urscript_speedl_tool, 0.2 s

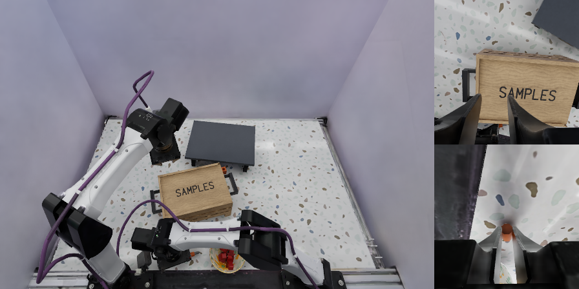R -88 856 195, 0 100 -1, -33 1 94, 13. L -152 622 430, -17 88 45, 95 1 32, 30. Camera 871, 2 78 62, 100 -2 0

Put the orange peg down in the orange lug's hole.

speedl(in_tool([-0.008, 0.011, -0.086, -0.10, 0.15, 0.03]), a=5) # right
rq_move(255) # right
speedl(in_tool([0.000, 0.000, 0.000, 0.00, 0.00, 0.00]), a=5) # left
rq_move(166) # left
